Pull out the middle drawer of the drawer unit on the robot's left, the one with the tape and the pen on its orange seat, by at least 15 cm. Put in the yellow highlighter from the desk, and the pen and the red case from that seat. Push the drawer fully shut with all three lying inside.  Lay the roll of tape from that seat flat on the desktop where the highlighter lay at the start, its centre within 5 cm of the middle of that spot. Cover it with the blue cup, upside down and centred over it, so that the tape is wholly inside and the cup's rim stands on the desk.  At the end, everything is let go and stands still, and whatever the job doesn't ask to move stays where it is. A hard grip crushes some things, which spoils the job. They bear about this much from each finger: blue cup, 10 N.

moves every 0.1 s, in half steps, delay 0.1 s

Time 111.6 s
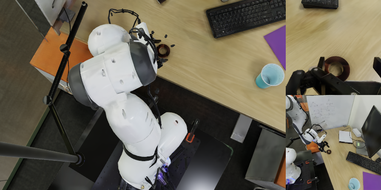C577 R527831374577560521527499404088e481688308

R667532493495546481500
R679532492495548479500
R687528488496548476500
R690524483498548476500e533582599
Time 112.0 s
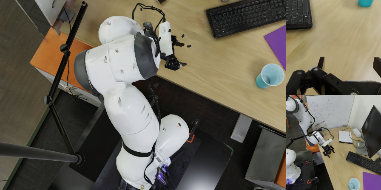C577 R553832370585553498501494400088e484694317

R689520479498546474500e542582595
R686516476500544475500
R681512473500540475500
R678508470500536475500
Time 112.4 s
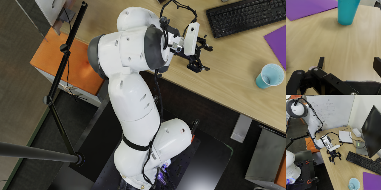C577 R577832364587544478478495402088e490700326

R661510470500530477500
R647512471499524478500
R622518477499516482500
R603522482499510486500e544564543
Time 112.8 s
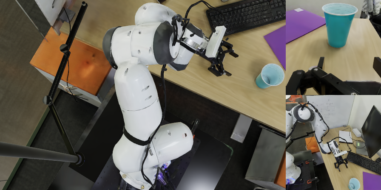C577 R603830356586535462460498408088e498708334

R578526491499506490500e535554534
R563528496500502492500
R543524506500498494500
R528522512501496496500
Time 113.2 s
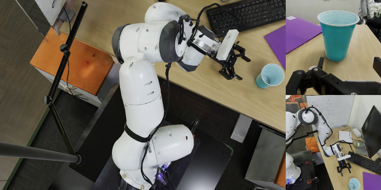C577 R612831352585532458456499410088e502712337

R518522516501494496500
R515522517501494496500
R514522515501494496500
R514522513501494496500
